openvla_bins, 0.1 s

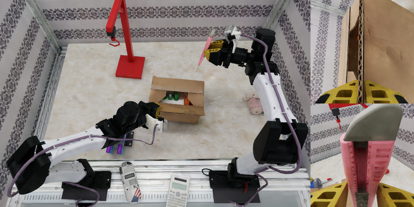R 194 -198 801, -89 -29 34, 44 -70 56, 29. L 15 19 876, 71 -34 61, -4 85 52, 3. Camera 956, -2 -49 -87

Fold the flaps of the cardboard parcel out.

128 128 128 128 128 128 0 128 129 129 133 129 128 0
